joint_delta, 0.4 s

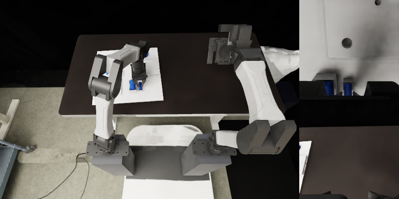R joints 0 71 72 -41 -1 0, 335 -250 237, 77 1 -64, 0 -100 -1, 72. L joints -21 118 88 -55 -2 -25, 339 103 29, 10 0 -100, 7 -100 0, 21. Camera -192 38 848, 47 1 -88, 0 -100 -2

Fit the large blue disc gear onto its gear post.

R500500500500500500501 L500483529461499500501
